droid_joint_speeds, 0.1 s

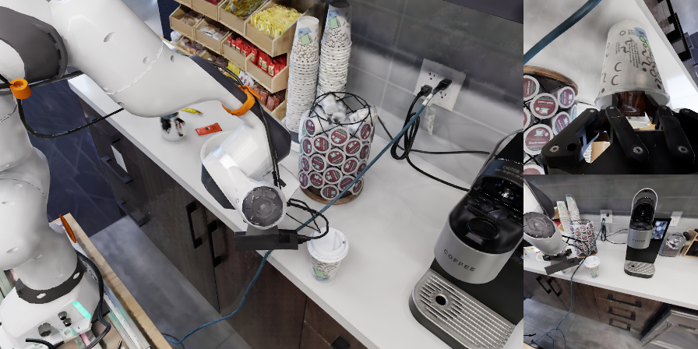R joints -26 6 -5 -143 71 132 -139, 468 -124 113, 46 54 -71, -76 64 0, 39. Camera 13 -649 863, 48 55 -69, 75 -66 0

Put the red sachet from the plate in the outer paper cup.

[0.00, 0.03, 0.00, 0.05, 0.02, 0.02, -0.02, 0.74]
